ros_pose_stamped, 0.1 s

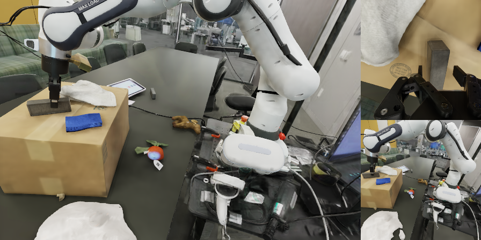R 752 202 303, 12 15 -98, -71 70 2, 60. Camera 192 656 651, 16 -84 -52, -95 -27 15
pose: {position: {x: 0.7515, y: 0.2019, z: 0.3030}, orientation: {x: -0.385, y: 0.918, z: 0.046, w: 0.086}}
gripper: {position: 0.0600}

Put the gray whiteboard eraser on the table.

pose: {position: {x: 0.7611, y: 0.2091, z: 0.2893}, orientation: {x: -0.387, y: 0.916, z: 0.043, w: 0.099}}
gripper: {position: 0.0605}
